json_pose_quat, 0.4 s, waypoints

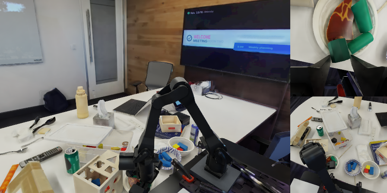R 206 159 40, 12 -20 -97, 27 -94 23, 39. Camera -177 565 659, 68 -66 -34, -69 -73 3
{"arm": {"position": [0.206, 0.159, 0.040], "rotation": [0.108, 0.983, 0.144, 0.045], "gripper": 0.039}}

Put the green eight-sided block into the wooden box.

{"arm": {"position": [0.203, 0.168, 0.092], "rotation": [0.106, 0.983, 0.144, 0.045], "gripper": 0.031}}
